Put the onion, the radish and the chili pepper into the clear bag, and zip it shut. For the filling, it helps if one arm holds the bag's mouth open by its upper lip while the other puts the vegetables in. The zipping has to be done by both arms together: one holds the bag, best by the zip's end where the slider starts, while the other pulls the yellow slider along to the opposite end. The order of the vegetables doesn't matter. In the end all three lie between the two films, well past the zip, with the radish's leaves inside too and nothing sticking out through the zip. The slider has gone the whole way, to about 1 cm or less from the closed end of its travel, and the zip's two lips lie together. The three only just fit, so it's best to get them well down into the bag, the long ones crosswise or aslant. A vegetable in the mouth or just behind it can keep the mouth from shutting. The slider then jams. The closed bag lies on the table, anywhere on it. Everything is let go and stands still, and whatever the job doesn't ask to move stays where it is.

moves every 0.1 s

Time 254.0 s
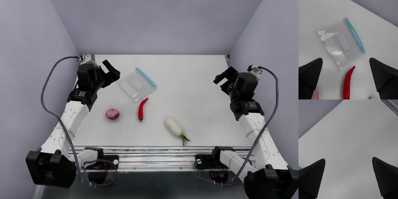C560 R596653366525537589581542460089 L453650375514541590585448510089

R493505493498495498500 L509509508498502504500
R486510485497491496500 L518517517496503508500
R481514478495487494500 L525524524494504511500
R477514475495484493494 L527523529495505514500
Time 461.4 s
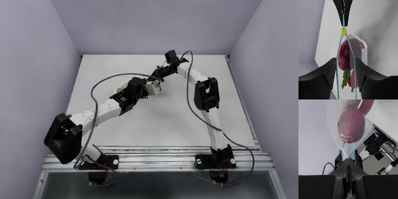C560 R496676384408534481538572442002 L486673374524553581537572441035

L500499500500500500494
L501499500
hold
hold
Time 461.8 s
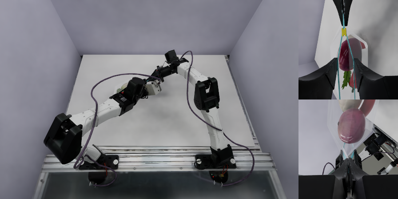C560 R496676384408534481538572442002 L486673374524553581537572441031

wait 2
L501499501500500500495
L501499501500500500495
L501499501500500500495
hold
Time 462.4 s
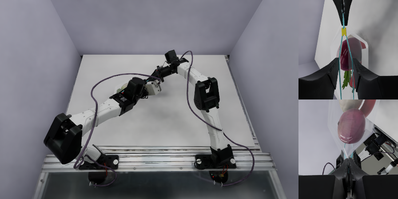C560 R496676384408534481538571441002 L486673373524554581537572441026

hold
hold
hold
hold
L501500501501500500495
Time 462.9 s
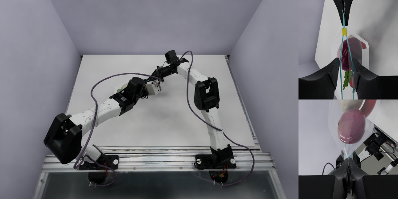C560 R496676384408534481538571441002 L486673374524554581537572441025

L501500501501500499495
L501500501501500499495
hold
hold
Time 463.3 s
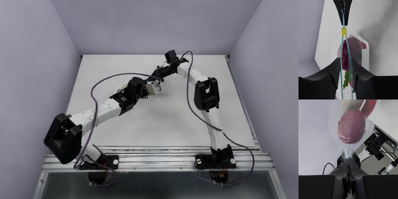C560 R496676384408534481538571441002 L486673373524554581537572441021

hold
L501500501501500499495
L501500501501500500495
L501500501501500500495
hold
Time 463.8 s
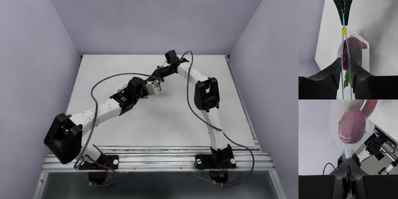C560 R496676385408534481538571441002 L486673374524553581537572441018

hold
hold
L500500500500500500495
L499500500500500500495
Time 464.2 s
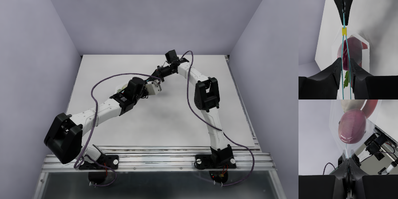C560 R497676385408534481538571441002 L486673374524553581537572442016

L499500500500500500495
L500500499500500500495
L500500499500500500495
hold
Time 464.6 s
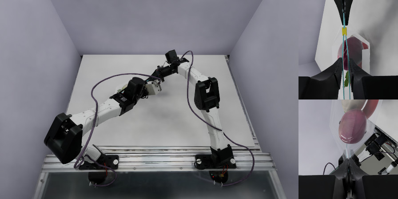C560 R497676385408534481538571441002 L486673374524553581537572442013

L499500499499500500505
hold
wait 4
L500500499500500500505
hold
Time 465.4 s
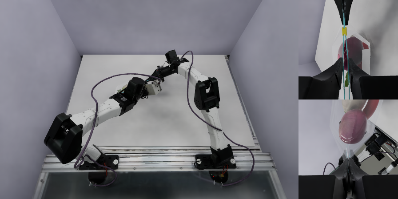C560 R497676385408534481538571441002 L486673374524553581537572442011

hold
hold
hold
L499500500500500500490
hold
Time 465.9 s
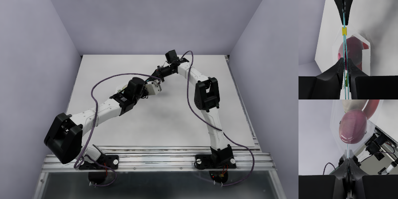C560 R497676385408534481538571441002 L486673374524553581537572442005

L499500500500500500494
hold
hold
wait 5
L500499500500500500516
